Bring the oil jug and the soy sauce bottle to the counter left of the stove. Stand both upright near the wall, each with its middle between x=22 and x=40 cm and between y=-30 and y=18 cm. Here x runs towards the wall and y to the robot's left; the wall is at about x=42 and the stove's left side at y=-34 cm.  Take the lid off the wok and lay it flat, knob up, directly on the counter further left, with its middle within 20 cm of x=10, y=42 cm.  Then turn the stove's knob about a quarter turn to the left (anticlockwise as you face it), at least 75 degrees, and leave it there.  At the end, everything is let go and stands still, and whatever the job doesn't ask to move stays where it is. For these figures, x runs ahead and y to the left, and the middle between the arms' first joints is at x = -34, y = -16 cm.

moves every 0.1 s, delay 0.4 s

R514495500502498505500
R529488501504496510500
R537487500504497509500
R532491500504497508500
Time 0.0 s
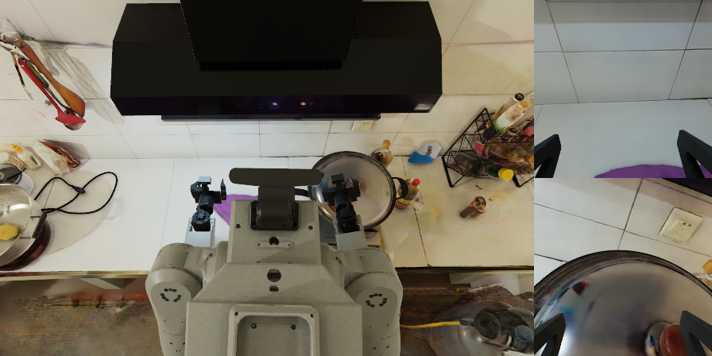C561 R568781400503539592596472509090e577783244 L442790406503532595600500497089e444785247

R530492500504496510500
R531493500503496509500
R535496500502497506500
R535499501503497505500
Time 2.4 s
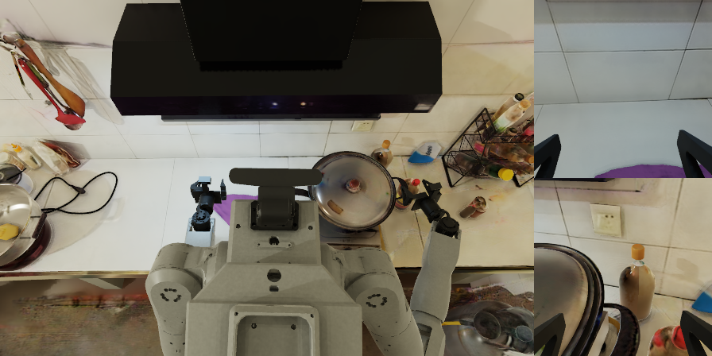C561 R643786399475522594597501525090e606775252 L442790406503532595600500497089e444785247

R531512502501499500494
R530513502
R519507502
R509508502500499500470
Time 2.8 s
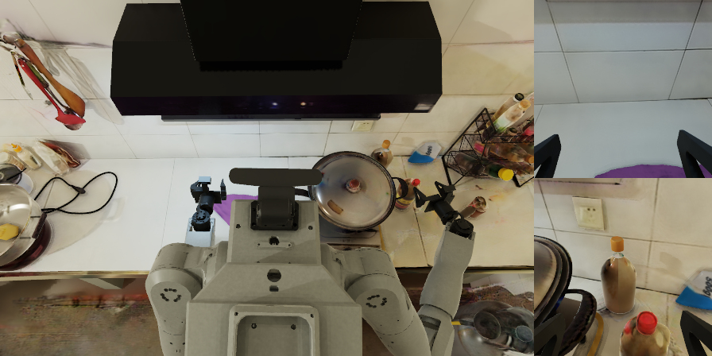C561 R656789399473522594596501527088e612773257 L442790406503532595600500497089e444785247

R503511502501499500470
R502514502501500500483
R502511501
R501509501
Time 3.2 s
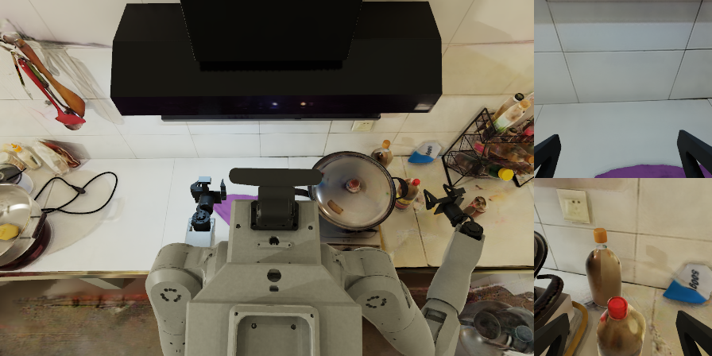C561 R667794399474521594596500527077e615772261 L442790406503532595600500497089e444785247

R501508501
R501507501
R501507501
R501507501
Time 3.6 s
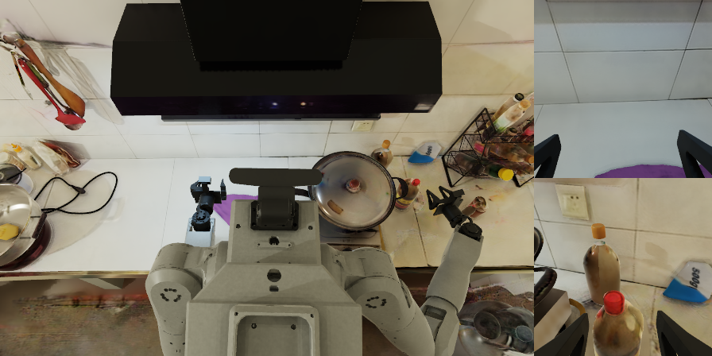C561 R668798399473520594596500527053e616773263 L442790406503532595600500497089e444785247

R500506501
R499502501
hold
hold
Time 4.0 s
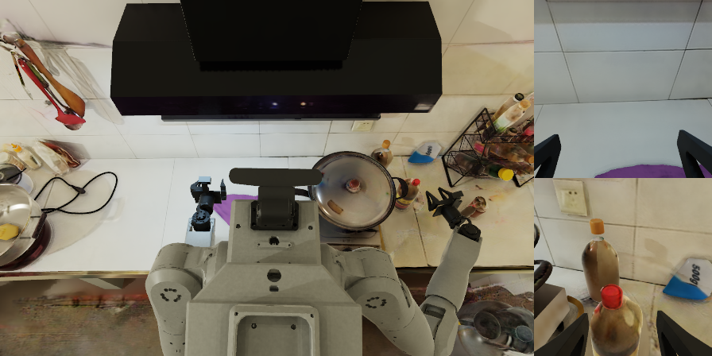C561 R668801399473520594596500527053e616773264 L442790406503532595600500497089e444785247

hold
R494506509500493499500
R489510518500487499500
R490512525499485500500
R495504528501486499500
R497502528502488498496
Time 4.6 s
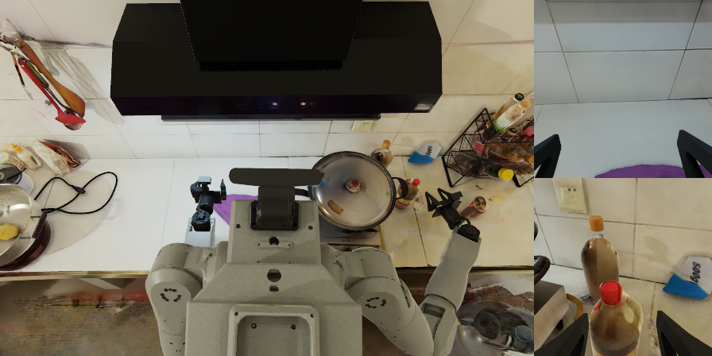C561 R667804400470520593595500531053e617773268 L442790406503532595600500497089e444785247

R496503525501490499500
R495503520500493500500
R496501516501497500500
R495500513
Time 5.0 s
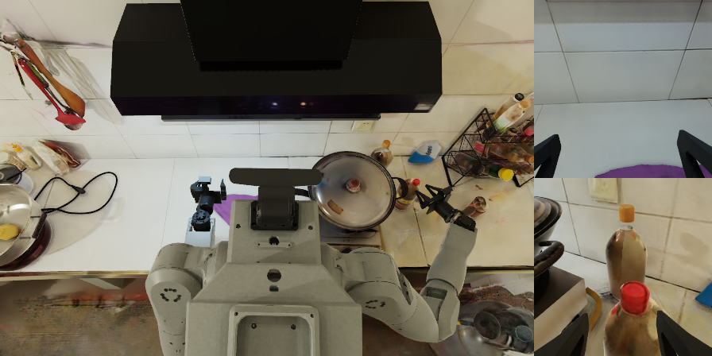C561 R661810407453521585588501548052e621772278 L442790406503532595600500497089e444785247

R494503510
R496502507500500500460
R499501504500500500460
R501499501500500500467
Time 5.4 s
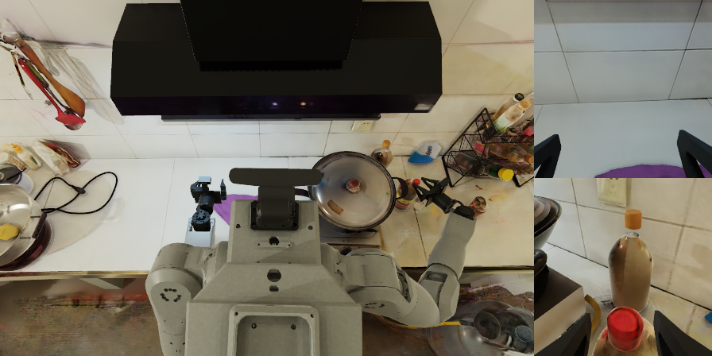C561 R659810415446520581583500556049e623771289 L442790406503532595600500497089e444785247

R500499500500500500473
R499500500500500500473
R500500499500500500473
R502490500
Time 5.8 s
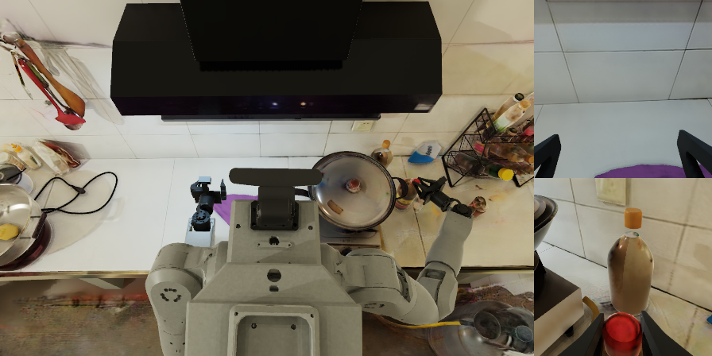C561 R658812417446521581583500555028e623771291 L442790406503532595600500497089e444785247

R503480501
R505461502
R510441503
R513422506504500499490
R512410511507500499490
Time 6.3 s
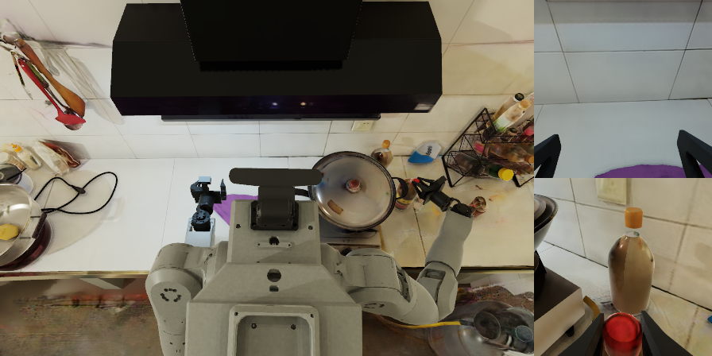C561 R658811417446522581583501556028e623771290 L442790406503532595600500497089e444785247

R507408512508500500490
R502414510506501500490
R499420509506502501490
R499421509506502501490
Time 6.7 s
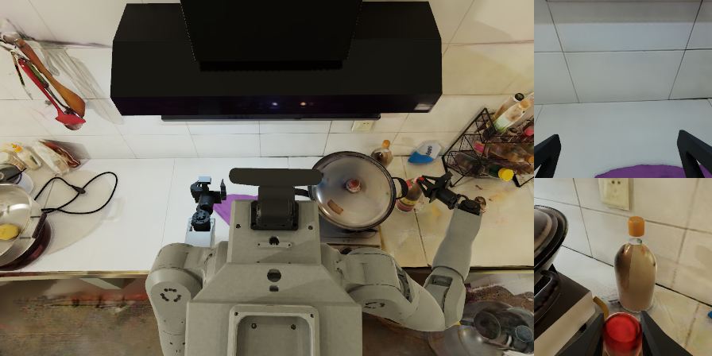C561 R660799415445527579583504556028e626768284 L442790406503532595600500497089e444785247

R499419512507504501490
R498415513508504501490
R487416514508504501490
R476421515508505501490
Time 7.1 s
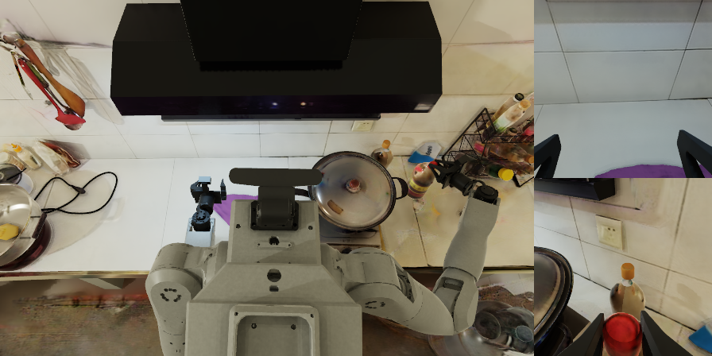C561 R661773417447525581584504554028e631763282 L442790406503532595600500497089e444785247

R479443510508502500490
R489464503507499501490
R501480501505499501490
R504484501504501500490
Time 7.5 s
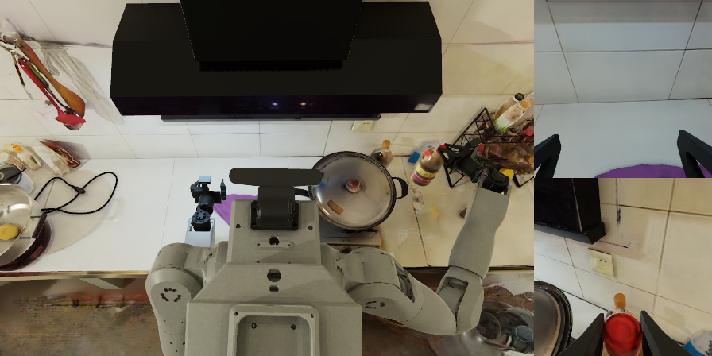C561 R660751422455524586589503546028e633761282 L442790406503532595600500497089e444785247

R501480501505500500490
R498478501505499500490
R498481501505499500490
R500487501503499499490
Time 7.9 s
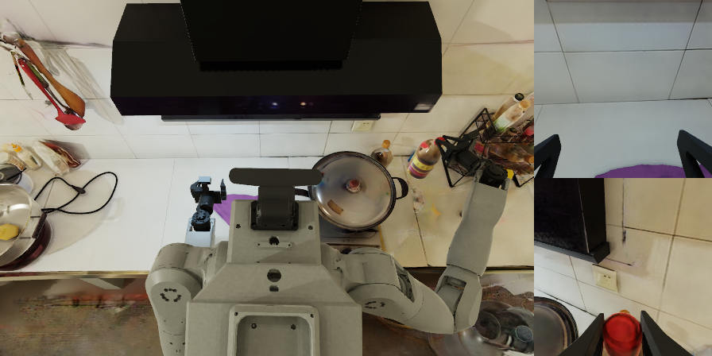C561 R656744423455522587589503545028e633762283 L442790406503532595600500497089e444785247

R501493501
R500498500
hold
hold
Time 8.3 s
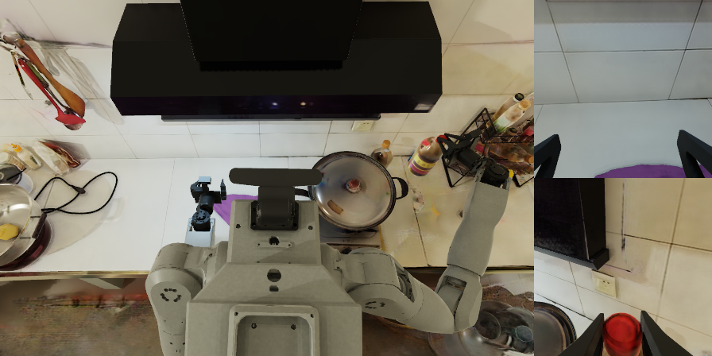C561 R655740424455519587589501546028e633762284 L442790406503532595600500497089e444785247

hold
R487494504501502501490 L491502495500501500500
R474489507501504501490 L481504490499502500500
R465486508501503501490 L476506487499502501500
R460491507501501501490 L477506486499502501500
R461497507500503500490 L479505487499503500500
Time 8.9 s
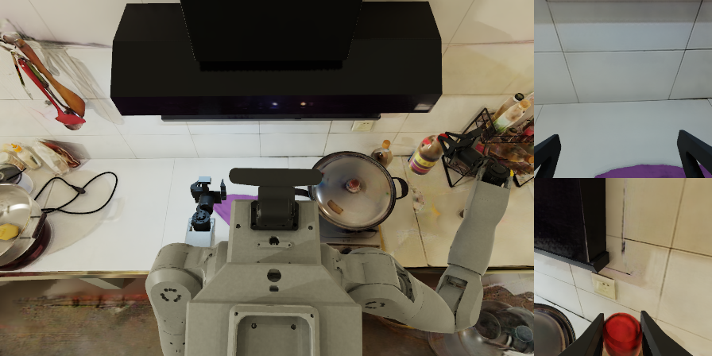C561 R655739424456518588590501545028e632762284 L442790406504531595600499496089e443784246

R464501507500503500490 L479506487499503500500
R462502507500502500490 L477503487499503501500
R462500507500502500490 L478501487499503501500
R463499507501503499490 L478500487499503500500
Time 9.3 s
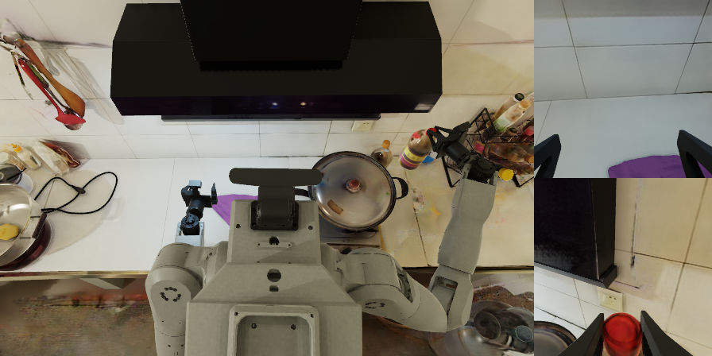C561 R643734427459516590591501541028e629766285 L433792402506533594600500494089e438783243

R462498506 L478495488
R461499507500502499490 L479492489499503500500
R462500506500502499490 L480491490499503501500
R462498505501502499490 L481485491500503501500
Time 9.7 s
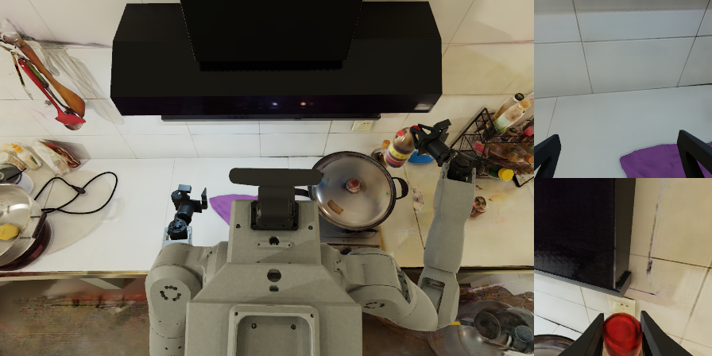C561 R629735430463517591593502537028e622771286 L424792397510533594599500490089e432780239

R462498505501502499490 L481481491
R462499505501502499490 L482481491500503500500
R461498504e489507504 L483481492500503500500
R461497504502502499490e490506504 L483481492499503501500e490496498
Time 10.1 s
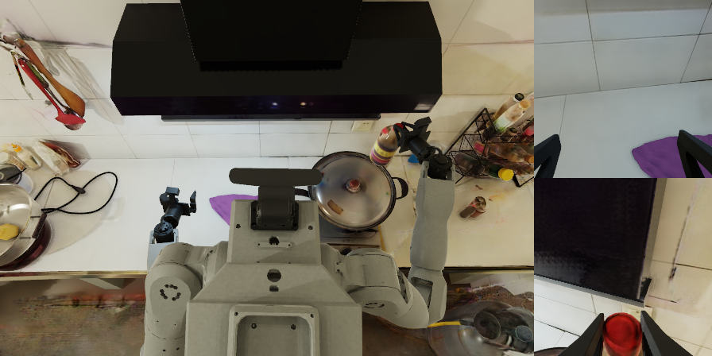C561 R615735433466517592594502535028e616776288 L415789394513534593599500487089e426777236

R462497503 L483480493e493497499
R462497503 L491487496
R461496503501501499490 L499496499
R462496502 L503501499
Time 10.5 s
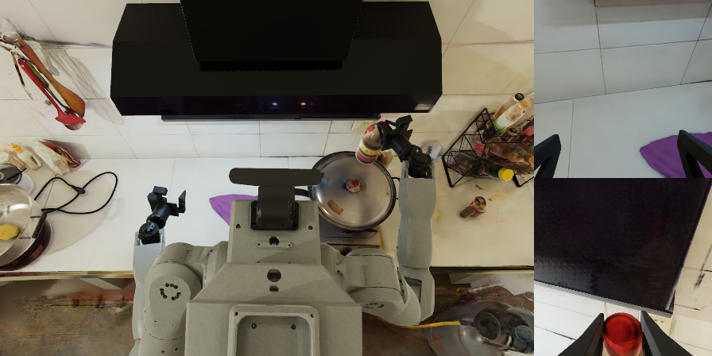C561 R600735435468517593595502532028e610780291 L407781391516534593599500483089e420774234

R461495501e490505507
R461495502e492503506 Le507504503
R463496501 Le509505503
R463495501503501499490
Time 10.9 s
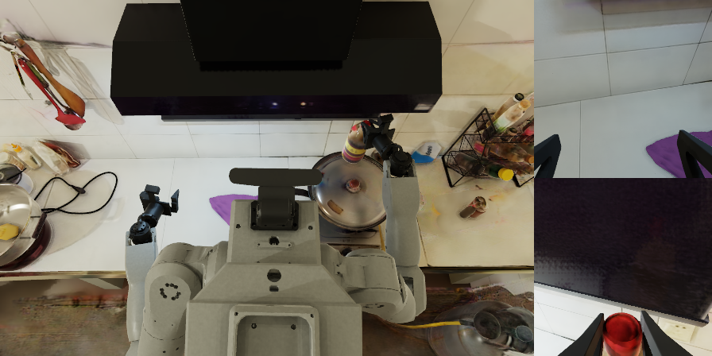C561 R586736437469518593595502531028e606782293 L403777389516534593598501482089e419774234

R462494501503502499490
R460495501e487504510
R460495500e491502510
R461495500
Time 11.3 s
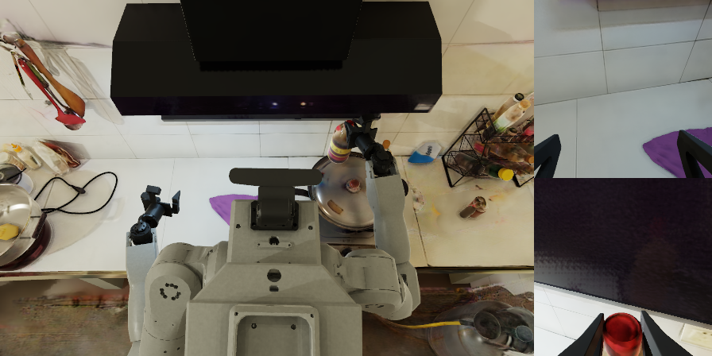C561 R572736437469519593595502531028e602784296 L404777389517535592598500481089e420774234

R465494501503502498490 Le508505504
R465496502503503499490 Le509505504
R460498501e484504511
R460498500e487503510
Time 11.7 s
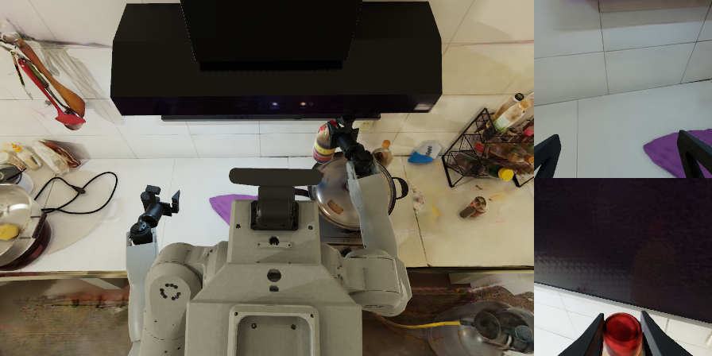C561 R556737438469519593595503531028e596786299 L404777389517534592598501482089e421774234

R462499501
R466499502503502498490
R467500503503504498490
R462502501
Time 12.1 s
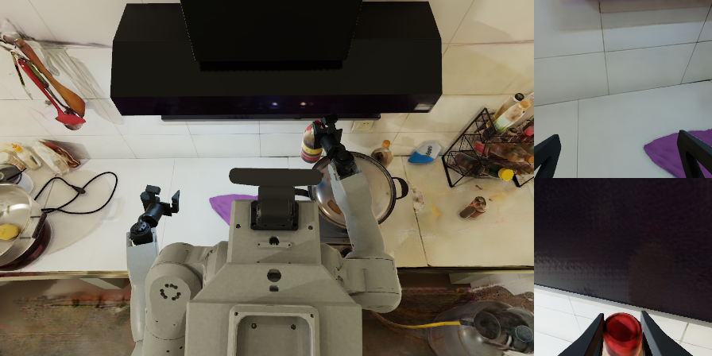C561 R539739438469520593595503531028e589788303 L404777389517534593598501482089e423775235

R460503501e480503508 Le506504503
R463504502502502500490e483502508 Le507504504
R465504502503502499490
R466503502504503499490
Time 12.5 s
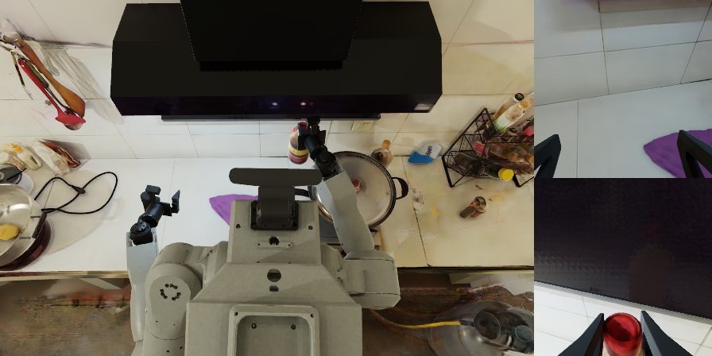C561 R527742439472520594596501529028e583789306 L404777389517534592598501482089e423776235

R465503502503502500490
R463506501502502500490
R463506501503502500490
R464505501503503499490
